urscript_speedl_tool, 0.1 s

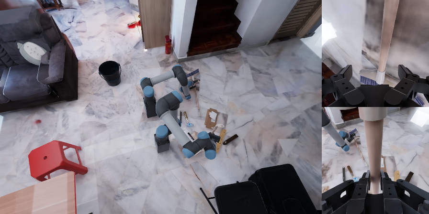R 439 1292 481, 32 59 75, 93 -3 -37, 16. L 500 1866 1515, 46 65 61, -79 61 -4, 85. Camera 1945, 0 86 50, 100 0 0

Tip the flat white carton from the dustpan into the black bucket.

speedl(in_tool([0.000, 0.000, 0.000, 0.00, 0.00, 0.00]), a=5) # right
rq_move(255) # right
speedl(in_tool([-0.007, -0.009, -0.006, 0.00, 0.00, 0.00]), a=5) # left
rq_move(0) # left
